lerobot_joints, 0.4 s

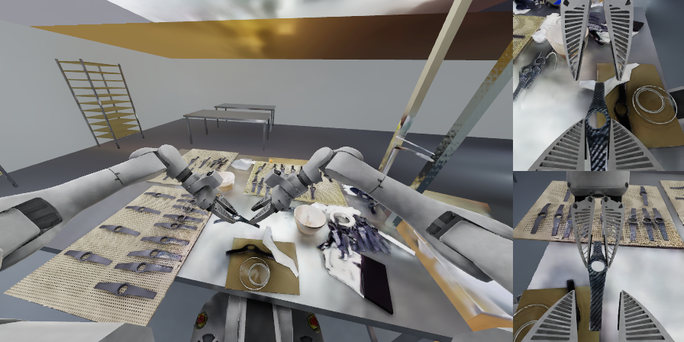R joints -26 -46 -45 -114 21 -53 61, 338 27 156, 5 67 -74, 100 -8 0, 58. L joints 25 59 47 -96 -22 20 -77, 344 111 134, -5 -66 -75, -100 8 0, 31. Base. Camera -120 25 613, 87 -1 -49, 1 -100 3
{"right_j1.pos": -26.4, "right_j2.pos": -45.6, "right_j3.pos": -44.9, "right_j4.pos": -114.1, "right_j5.pos": 21.1, "right_j6.pos": -52.8, "right_j7.pos": 61.0, "right_grip.pos": 49, "left_j1.pos": 25.1, "left_j2.pos": 58.7, "left_j3.pos": 47.5, "left_j4.pos": -95.8, "left_j5.pos": -21.9, "left_j6.pos": 19.7, "left_j7.pos": -77.0, "left_grip.pos": 26, "forward.pos": 0.0, "left.pos": 0.0, "turn_left.pos": 0.0}

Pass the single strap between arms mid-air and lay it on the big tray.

{"right_j1.pos": -26.4, "right_j2.pos": -45.5, "right_j3.pos": -44.9, "right_j4.pos": -114.1, "right_j5.pos": 21.1, "right_j6.pos": -52.8, "right_j7.pos": 61.0, "right_grip.pos": 48, "left_j1.pos": 25.1, "left_j2.pos": 58.7, "left_j3.pos": 47.5, "left_j4.pos": -95.8, "left_j5.pos": -21.9, "left_j6.pos": 19.7, "left_j7.pos": -77.0, "left_grip.pos": 17, "forward.pos": -0.2, "left.pos": -1.3, "turn_left.pos": 2.2}
